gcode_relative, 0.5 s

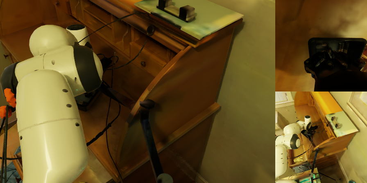R 653 -350 197, 0 0 -100, -52 85 0, 10. Camera -191 6 1026, 58 -45 -68, -61 -79 -1

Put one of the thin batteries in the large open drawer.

G91 G1 X-12.3 Y35.4 Z76.4 A0.3 B-0.2 C-2.2 S0.5
